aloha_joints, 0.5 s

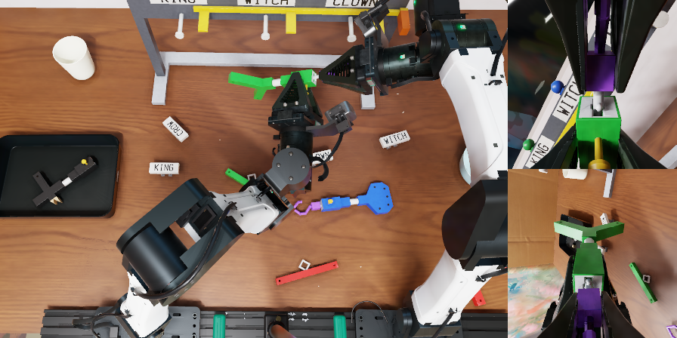R joints 4 111 105 -66 -60 9, 404 -79 264, 10 88 -47, 15 -48 -86, 13. L joints -49 113 51 75 -45 70, 408 -33 239, 98 -5 17, 13 -49 -86, 23. Camera 10 43 892, 34 1 -94, 1 -100 0
[-0.858, 1.974, 0.895, 1.305, -0.786, 1.224, 0.26, 0.076, 1.933, 1.831, -1.150, -1.054, 0.165, 0.15]

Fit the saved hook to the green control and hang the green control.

[-0.856, 1.972, 0.891, 1.306, -0.781, 1.218, 0.08, 0.109, 1.909, 1.778, -1.057, -1.024, 0.272, 0.00]
